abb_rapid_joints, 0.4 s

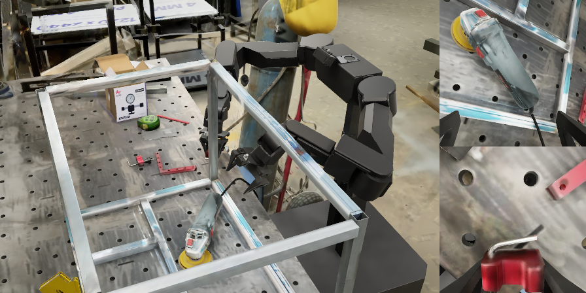R joints -79 33 99 -95 -85 -16 60, 478 -97 43, 17 20 -96, 73 -68 -2, 47. L joints 75 -53 -63 105 104 67 -47, 529 293 217, 60 -15 -78, 28 -88 39, 89. Camera 996 1425 1175, -28 -78 -56, -94 34 0
T_ROB_R: MoveAbsJ [-79.3,33.2,99.2,-94.6,-84.8,-16.0,59.9], vmax, fine, tool0;
T_ROB_R: g_MoveTo 47.4;
T_ROB_L: MoveAbsJ [74.8,-53.5,-62.7,105.1,104.3,66.6,-46.8], vmax, fine, tool0;
T_ROB_L: g_MoveTo 89.0;

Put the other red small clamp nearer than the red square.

T_ROB_R: MoveAbsJ [-77.8,31.4,100.0,-92.4,-83.7,-16.7,58.9], vmax, fine, tool0;
T_ROB_R: g_MoveTo 3.6;
T_ROB_L: g_MoveTo 89.8;
